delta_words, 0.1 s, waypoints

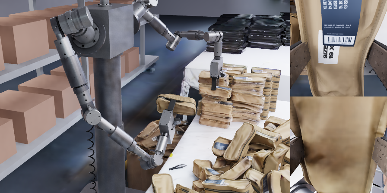R 138 626 1555, 29 -49 82, 16 87 47, 72. L 410 640 1932, -1 100 0, -38 0 -93, 69. Base. Camera 911, 0 34 94, 100 0 0

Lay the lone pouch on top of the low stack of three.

R tipaway 0 close 40 L right 10 down 20 away 10 ccw 1 close 41 B500500500
